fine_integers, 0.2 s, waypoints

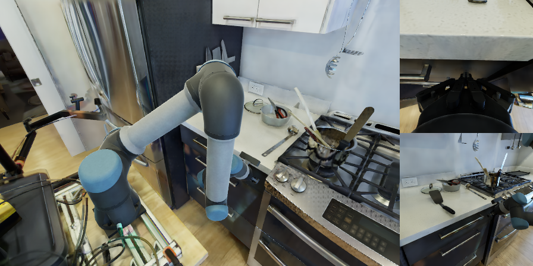R 564 -180 -110, 62 0 -78, 1 -100 0, 1. Camera -62 -504 641, 55 60 -58, 72 -69 -3
56431,-17978,-11014,-29656,-156,-10347,121

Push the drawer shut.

56736,-17957,-11212,-29580,-152,-10574,44
